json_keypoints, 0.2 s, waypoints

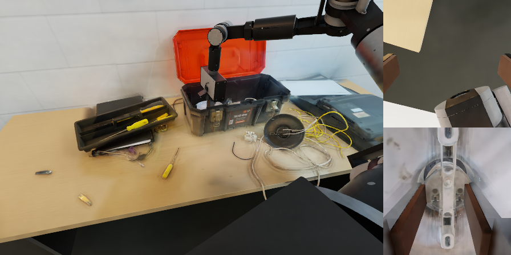R 640 -424 66, 0 0 -100, 98 -17 0, 27. L 493 462 278, 0 1 -100, -100 0 0, 74. Base. Head -30 42. Camera 121 -31 539, 64 -37 -67, -50 -87 0
{"right": {"points": [640.3, -423.8, 186.3, 617.4, -419.8, 66.3, 663.5, -428.0, 66.4]}, "left": {"points": [493.4, 460.2, 398.2, 446.1, 461.6, 278.3, 540.1, 462.0, 278.1]}, "base": [0.0, 0.0, 0.000], "head": [-0.524, 0.732]}

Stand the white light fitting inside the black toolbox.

{"right": {"points": [639.5, -423.2, 182.8, 629.8, -421.5, 62.7, 649.5, -425.0, 62.8]}, "left": {"points": [493.3, 460.2, 398.2, 446.1, 461.7, 278.3, 540.1, 462.1, 278.1]}, "base": [0.0, 0.0, -0.001]}
